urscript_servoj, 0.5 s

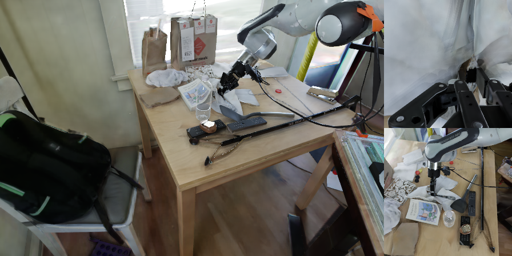R joints -47 73 -10 -58 59 116 -40, 503 568 22, -41 51 -76, -57 50 65, 20. Camera -466 484 571, 75 18 -63, 25 -97 2
servoj([-0.8160, 1.2768, -0.1778, -1.0107, 1.0262, 2.0159, -0.6960])
rq_move(196)

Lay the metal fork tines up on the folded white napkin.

servoj([-0.8064, 1.2717, -0.1827, -1.0136, 1.0234, 2.0259, -0.6840])
rq_move(255)
